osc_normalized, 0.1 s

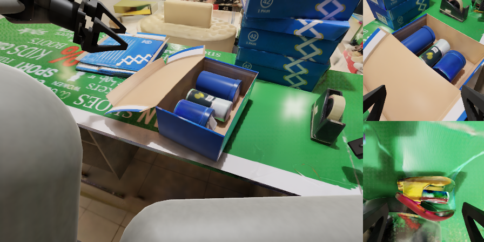R 278 -491 36, -6 -38 -92, 99 -12 -1, 87. L 499 193 267, 19 -84 -50, -98 -22 0, 88. Base. Camera 63 63 446, 67 -2 -74, -3 -100 0

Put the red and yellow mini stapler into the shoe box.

[0.000, -0.006, -0.019, 0.000, 0.000, 0.000, -0.96, 0.000, 0.000, 0.000, 0.000, 0.000, 0.000, -1.00, 0.000, 0.000, 0.000]
